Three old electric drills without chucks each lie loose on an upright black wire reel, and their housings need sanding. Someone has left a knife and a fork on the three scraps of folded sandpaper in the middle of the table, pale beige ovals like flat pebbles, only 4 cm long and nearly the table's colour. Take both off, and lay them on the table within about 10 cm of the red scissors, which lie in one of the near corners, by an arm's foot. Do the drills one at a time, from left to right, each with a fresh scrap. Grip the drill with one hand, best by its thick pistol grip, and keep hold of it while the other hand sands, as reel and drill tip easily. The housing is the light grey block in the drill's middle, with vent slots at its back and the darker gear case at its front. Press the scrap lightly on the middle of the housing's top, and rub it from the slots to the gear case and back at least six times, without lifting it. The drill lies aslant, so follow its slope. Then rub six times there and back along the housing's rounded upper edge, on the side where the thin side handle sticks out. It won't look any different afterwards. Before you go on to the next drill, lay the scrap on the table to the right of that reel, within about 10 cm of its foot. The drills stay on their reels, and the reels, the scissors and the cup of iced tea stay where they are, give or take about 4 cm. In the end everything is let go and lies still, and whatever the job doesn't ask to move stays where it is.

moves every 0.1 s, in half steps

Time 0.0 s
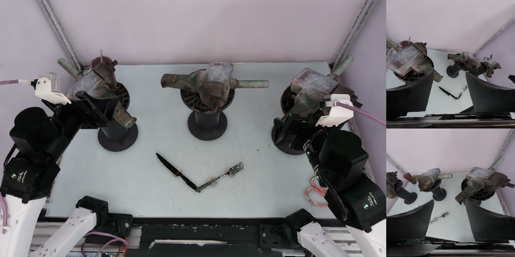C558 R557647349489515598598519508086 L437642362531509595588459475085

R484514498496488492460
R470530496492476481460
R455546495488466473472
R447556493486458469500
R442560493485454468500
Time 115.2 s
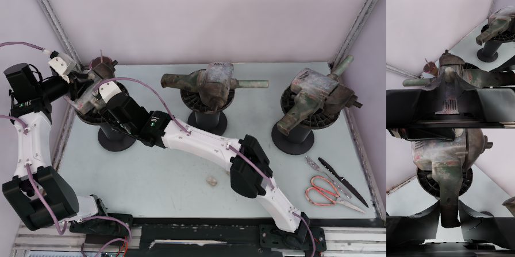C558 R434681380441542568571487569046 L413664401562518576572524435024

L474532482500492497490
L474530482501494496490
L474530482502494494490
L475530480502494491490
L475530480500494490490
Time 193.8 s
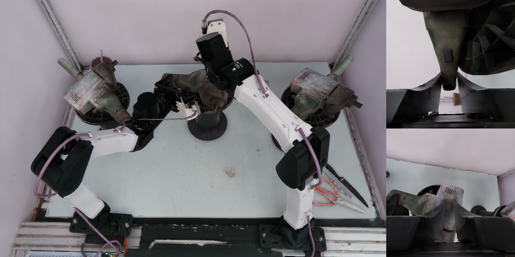C558 R514663412502549587599487506024 L477682412553506585512598486039

R492528465496496492490
R492528465496496492490
R492526465495496493490
R492526465494496495490
R492528465492498497490
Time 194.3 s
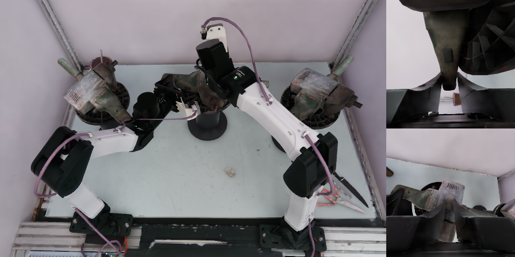C558 R513662407500546589599487507024 L477682412553506585512598486039

R492526465491498498490
R490526464490498500490
R490526464492498501490
R490524464490498503490
R489524463490496503490
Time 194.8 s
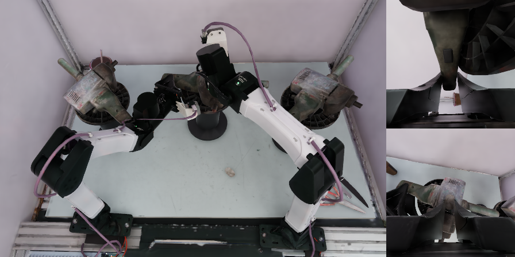C558 R512661402497545589599489509024 L477682412553506585512598486039

R487524464492496504490
R487524464492496504490
R486522463492496504490
R483522466492496504490
R487524484492498501490
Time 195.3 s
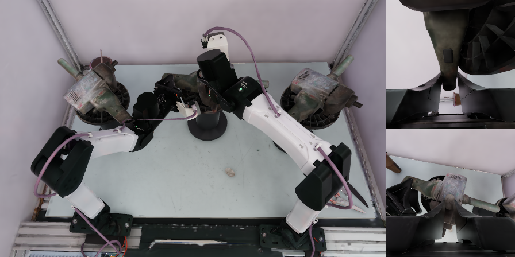C558 R511661397494545589599491511024 L477682412553506585512598486039

R493526499491500498490
R496528512492502497490
R498528519491502495490
R497528526491502493490
R496530530492504491490
R500530533490504490490
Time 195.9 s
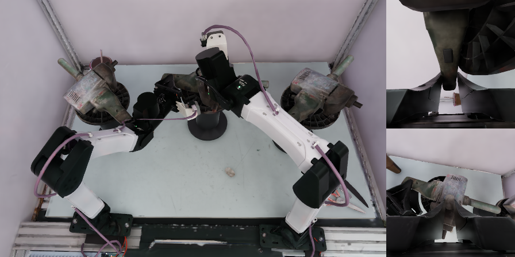C558 R511661399495546589599491510024 L477682412553506585512598486039

R502532532491504488490
R506532535490504487490
R506532535491504485490
R507532533491504485490
R506532531493504487490
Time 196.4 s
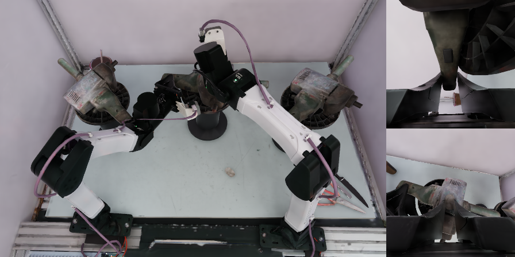C558 R511662404498547588599488509024 L477682412553506585512598486039

R508532532490504490490
R508532532489504491490
R508534535487506490490
R508536532486504492490
R505536529486504492490
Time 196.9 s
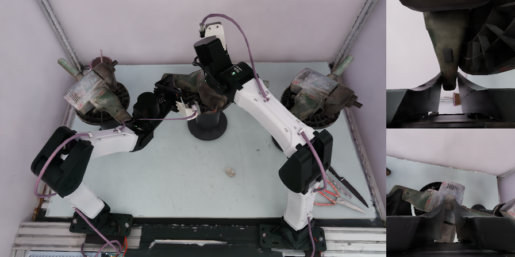C558 R513663408501549587599486507024 L477682412553506585512598486039

R505536529485504493490
R505536529485504493490
R505538529485504493490
R506538528485504496490
R506538528485504496490
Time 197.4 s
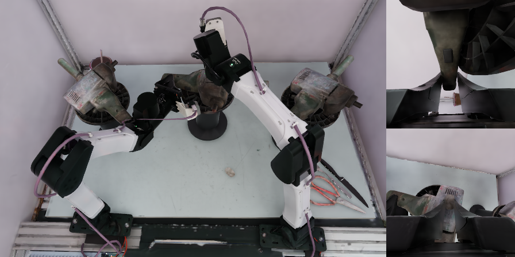C558 R514664414504552585599484505024 L477682412553506585512598486039

R508538529485504496490
R506540528485504496490
R504538521485504496490
R501534506490502497490
R496532492492500497490
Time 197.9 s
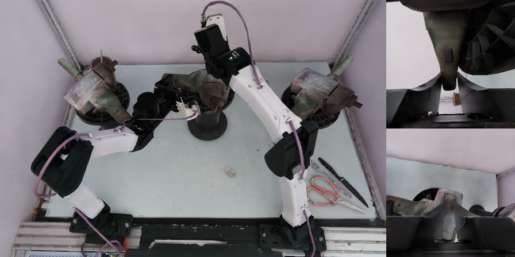C558 R515665417505554584599484504024 L477682412553506585512598486039

R495528483497498498490
R494528475
R496526469495498496490
R494526465495496493490
R494526462495496493490
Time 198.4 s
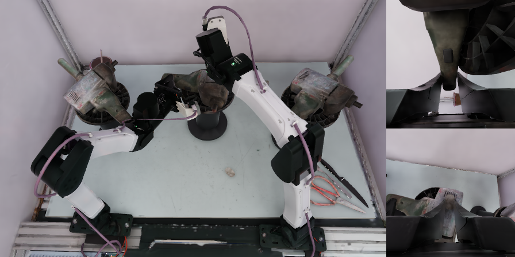C558 R515664415504551586599486504024 L477682412553506585512598486039

R493526461495496493490
R491526463495496493490
R492528465495496493490
R492528465496496492490
R492528465496496492490
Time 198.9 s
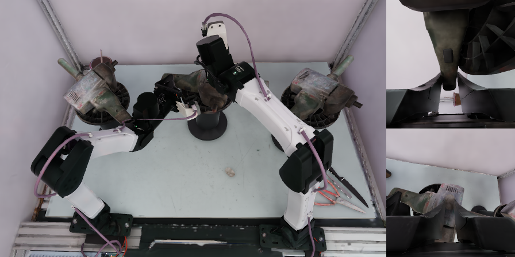C558 R514663410501547588599487506024 L477682412553506585512598486039

R492526465495496493490
R492526465492496494490
R492526465491496495490
R492526465491498498490
R490526464490498500490
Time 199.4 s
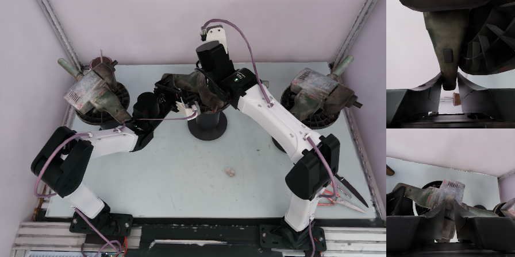C558 R513662405499546589599487508024 L477682412553506585512598486039

R489524463492498501490
R489524463490498503490
R490524464492498504490
R489524463492496504490
R487522464492496504490
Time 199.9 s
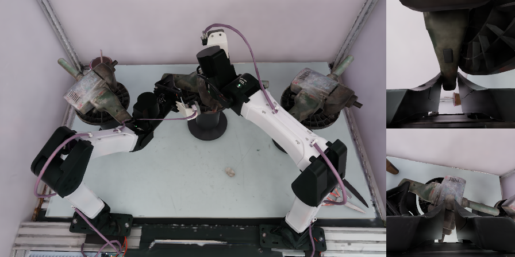C558 R512661400496545589599490509024 L477682412553506585512598486039

R484522465492496504490
R485522468492496504490
R490524484492498501490
R493526499491500498490
R496526512492502497490
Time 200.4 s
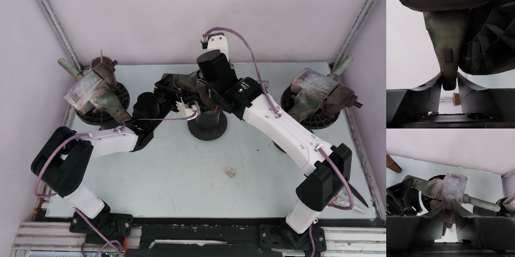C558 R511661397494545589599492511024 L477682412553506585512598486039

R498528519492502494490
R497528526491502493490
R496530530492502491490
R498530534490504490490
R501532534491504488490
R503532535491504488490
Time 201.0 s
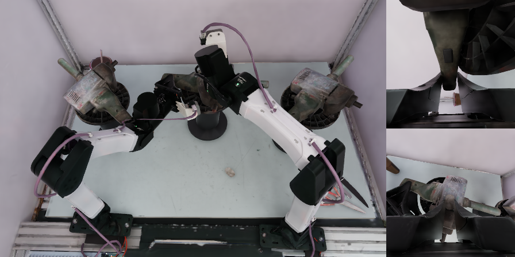C558 R511661401496546589599490510024 L477682412553506585512598486039

R506532535491504488490
R507532533491504485490
R505532532491504485490
R506532531490504487490
R509532530490504490490
